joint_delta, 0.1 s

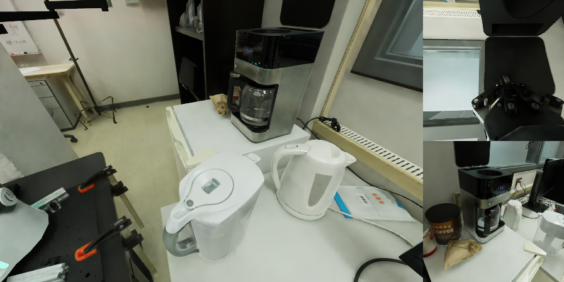R joints 0 23 0 -85 -30 165 35, 863 8 511, 85 -12 -51, 14 99 1, 0. Camera 294 -375 414, 41 68 -61, 85 -53 -2

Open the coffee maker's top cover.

R500535497548499502497500
